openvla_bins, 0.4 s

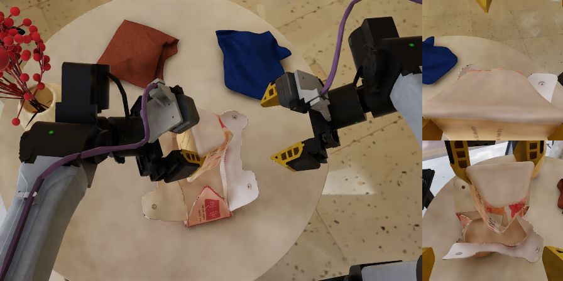R 95 -18 637, -87 28 41, -11 -91 39, 84. L -32 -10 656, 82 -4 58, 30 88 -38, 75. Camera 818, 0 -35 -94

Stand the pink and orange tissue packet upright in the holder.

129 127 128 128 129 129 233 129 129 128 127 127 127 195
